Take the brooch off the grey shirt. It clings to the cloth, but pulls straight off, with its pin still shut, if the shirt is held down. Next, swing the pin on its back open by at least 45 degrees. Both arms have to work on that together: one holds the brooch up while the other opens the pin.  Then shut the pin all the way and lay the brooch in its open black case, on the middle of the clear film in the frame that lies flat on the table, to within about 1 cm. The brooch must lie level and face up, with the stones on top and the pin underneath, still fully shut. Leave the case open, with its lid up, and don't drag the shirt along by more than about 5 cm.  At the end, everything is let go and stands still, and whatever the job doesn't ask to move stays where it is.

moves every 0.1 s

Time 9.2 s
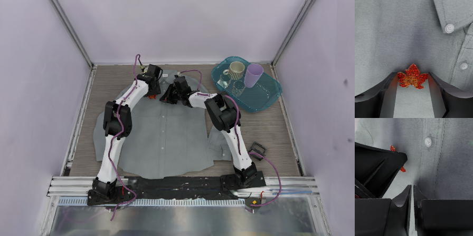C561 R474742413432555549565576505002 L460741424485583554597503523045

R518553485491501490505 L502500499
R518554485489502489505 L500494499
R518554484489502488505 L498489499
R518554484488502488505 L495482499
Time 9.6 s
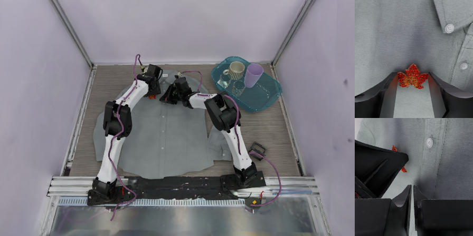C561 R474742413431553550564577506002 L460741424485583554597503523045

R518554484488502488505 L493476499
R519554485488502487505 L491470498
R519554484488502487505 L491467498
R519554484488502487505 L490464498
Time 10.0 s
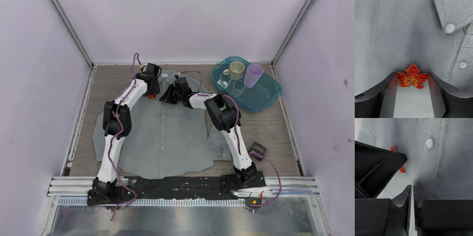C561 R473742413431552550563577507002 L460740424487584553597501522045

R520555485488502487505 L490465499
R520555485488503487505 L489464499
R520554485488502487505 L489466500
R519554484488502487505 L489467500
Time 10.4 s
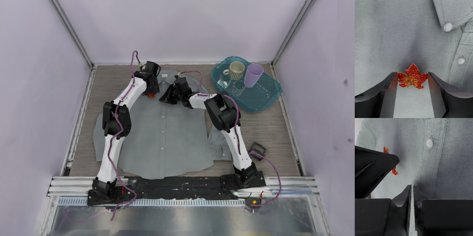C561 R473742413431552550563577507002 L459738423487585551598502522045

R520554485488503487505 L489465501503500501490
R519554484488502487505 L490464502504500501490
R519554484488502487505 L491467502504500501490
R520554485488502487505 L492468502504500501490
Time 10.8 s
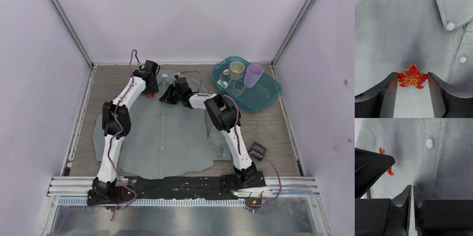C561 R473742413431552550563577507002 L458736423486585550598503522045

R519554484488502487505 L492468503504500500490
R519554484488502487505 L493468503505500500490
R519554484488502487505 L493470503504500500490
R520554485488503487505 L493471502504500501490
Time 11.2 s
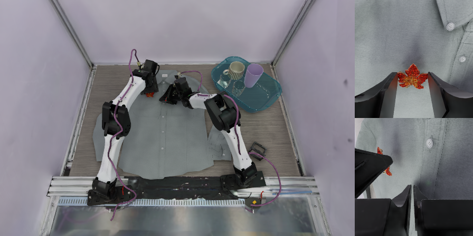C561 R473742413431552550563577507002 L458735423486585550598503522045

R520554485488502487505 L494471502504500500490
R519554484488502487505 L495475503504500500490
R519554484488502487505 L497481502504500500490
R519554484488502487505 L499491502
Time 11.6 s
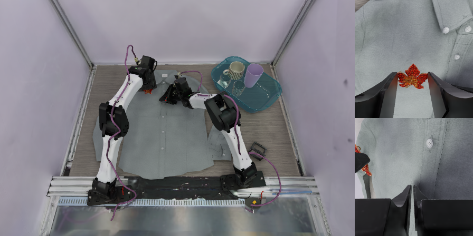C561 R473742413431552550563577507002 L456727424487583554598501522045

R520554485488502487500 L500502500
R520554485488502487505 L500509500
R519554484488502487505 L500511499
R519554484488502487505 L500511499
R519554484488502487505 L500511499
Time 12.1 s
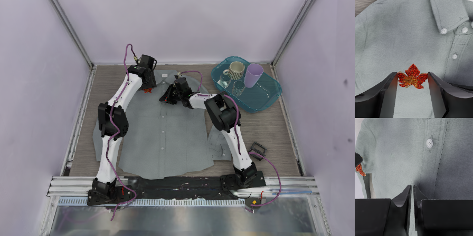C561 R473742413431552550563577507002 L456726424487583555598501522045

R519554484488502487500 L500510499
R519554484488502487500 L500509499
R519554484488502487505 L500507500
R519554484488502487505 L501506500
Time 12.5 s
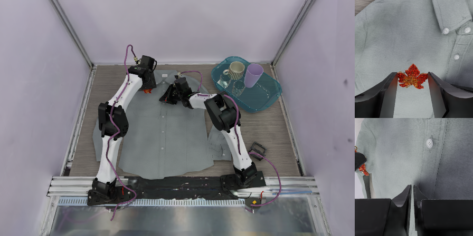C561 R473742413431552550563577507002 L456727424487583554598501522045

R519554485488502487505 L501505500
R519554484488502487500 L501505500
R520554485488503487505 L501505500
R519554484488502487500 L501505500
R520554485488502487505 L500505500
R520554485488502487505 L500504500
R519554485488502487505
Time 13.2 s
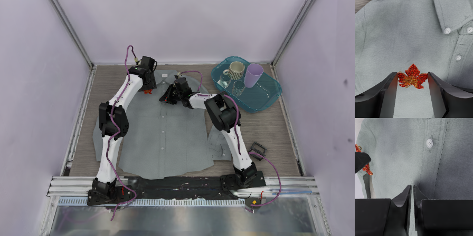C561 R473742413431552550563577507002 L456728424486583554598502522045

R519554484488502487505
R519554484488502487505 L500498500
R519554484488502487500 L500498500
R515540487488502487500 L500498500
R511526490488502487505 L500498500
R509517492488503487505 L500498500
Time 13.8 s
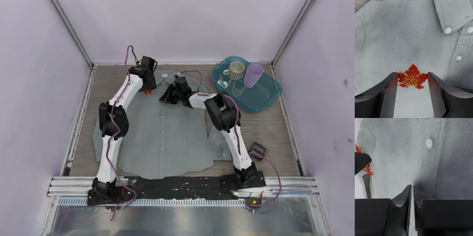C561 R473742413431553549564577506002 L456729424486583553598502522045

R509503494489503488500 L501498500
R508490494491502489500 L501498500
R506476495493502491500 L500498500
R505475496495501493500 L500498500
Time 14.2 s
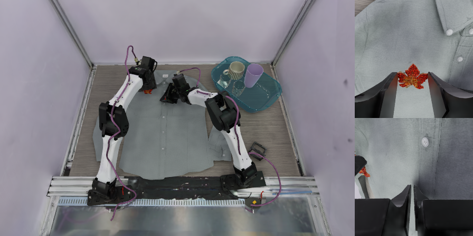C561 R475742412437564544570571497003 L456729424486583553598502522045

R503461497498501496500
R501446499
R498444501
R495441505506499502500
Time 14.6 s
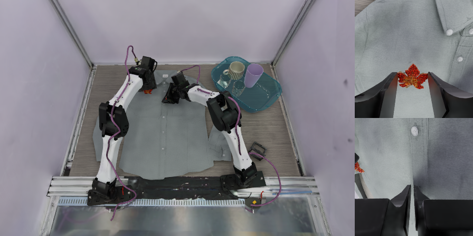C561 R478740409443572540575565490003 L456729424486583553598502522045

R492442508508499504500
R491444510509499505500
R502443501508498502500 L507499488500501500490
R513440493508497499500 L514499477500503500490
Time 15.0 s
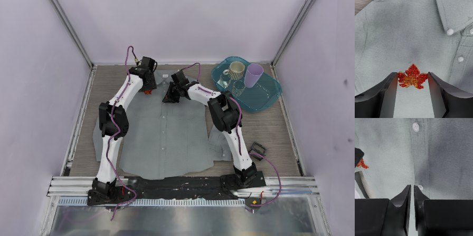C561 R478738409444574538577563489003 L456729424486583553598502522045

R522436488508496497500 L519497468500504500490
R529441485506496494500 L526485467504504499490
R533453483504495491500 L529476470507503497490
R535467485502496489500 L525477474508502497490
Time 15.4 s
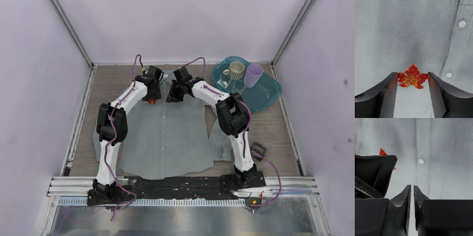C561 R485727401449578535582557494003 L463733409488586550599505515045

R539476483500497487500 L523481473507501497490
R541478482499497485500 L522487471505501497490
R538476484500496487500 L520491472504501498490
R538472484501496487500 L522490470504501498490
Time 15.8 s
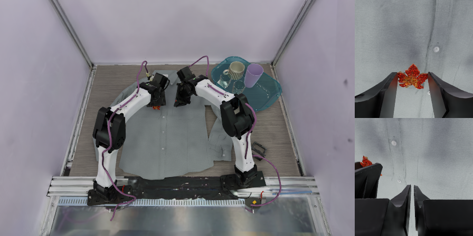C561 R496728394461588527590542494003 L470732399491585552599505511045

R539471484501496487500 L523489469504501498490
R537472485502496487500 L520489470504501498490
R539474483501496486500 L521490468504501497490
R541476482500496485500 L521491467504501497490
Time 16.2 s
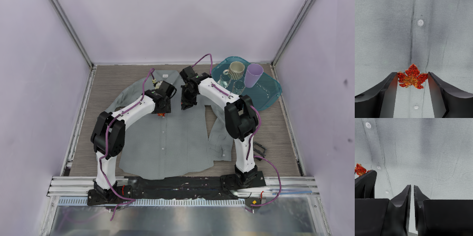C561 R506726388473594522596528497003 L477731388493585553600504506045

R539478483500497486500 L519492469503500498490
R539478484500497487500 L518500473503500498490
R536478485501497488500 L514506479503499498490
R533478487501497489500 L509512482
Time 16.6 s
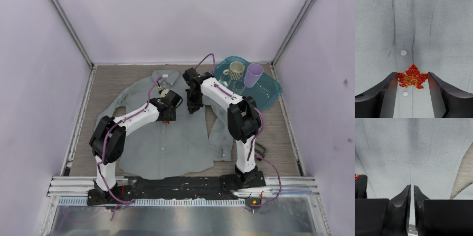C561 R516725382486598516599514500003 L483733379495584553600504503045

R529478490502498491500 L507510486502498499490
R521479495503499494500 L506503492503498498490
R519480497504499495500 L505502496503498498490
R516480499504499496500 L502504498503498498490
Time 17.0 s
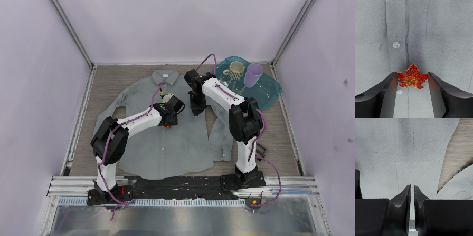C561 R521725378494599513600505502003 L485737375496584554600503503045

R515480499504500497500 L501505499502498498490
R513479500504500498500 L501506499502498499490
R513480500504500498500 L501505499
R512479501505500498500 L501507498
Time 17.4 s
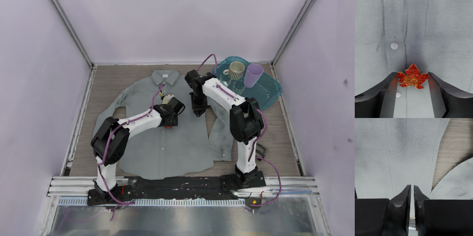C561 R524725377498599512600502504003 L486739375496583555600502503045

R513480500505500498500 L500510496
R510480502505501499500 L499509497
R508480503505501500500 L499506498
R505481505506501501500 L499505498
